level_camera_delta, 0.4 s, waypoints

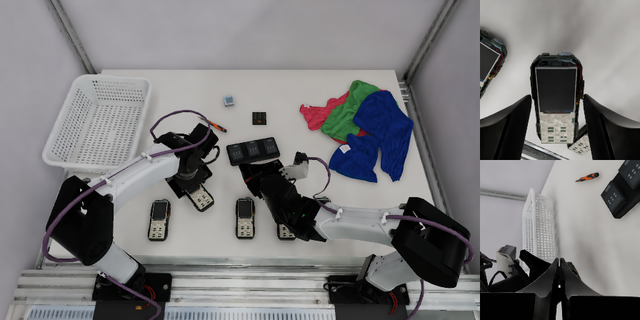R 5 802 449, -31 26 91, 41 91 -13, 0. L -146 878 432, -20 93 31, 78 -4 62, 56. Camera 964, -1 86 50, 100 1 0

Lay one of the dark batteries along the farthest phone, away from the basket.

R500497501500501504500 L523514465524569499484
